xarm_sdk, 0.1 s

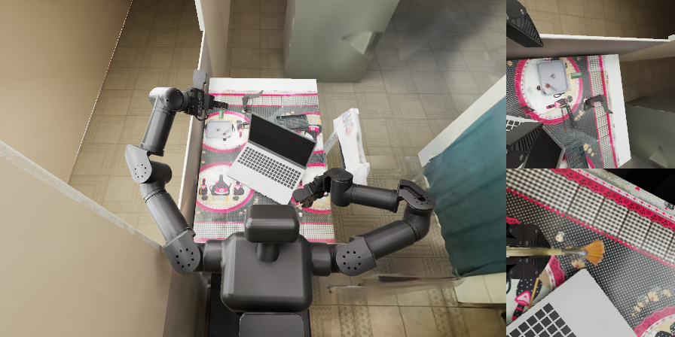R 313 -206 57, -5 14 -99, 91 41 1, 11. L 673 232 346, 56 -10 -83, -17 -99 0, 108. Camera -130 46 1295, 45 0 -89, 1 -100 1
right.set_servo_cartesian([312.6, -205.6, 57.4, 179.5, -8.5, 114.4])
right.set_gripper_position(85)
left.set_servo_cartesian([672.6, 231.8, 346.1, 179.9, -34.4, -9.8])
left.set_gripper_position(850)

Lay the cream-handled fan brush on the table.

right.set_servo_cartesian([298.0, -223.2, 42.3, 179.9, -8.5, 116.3])
right.set_gripper_position(0)
left.set_servo_cartesian([672.6, 231.9, 345.9, 179.9, -34.4, -9.8])
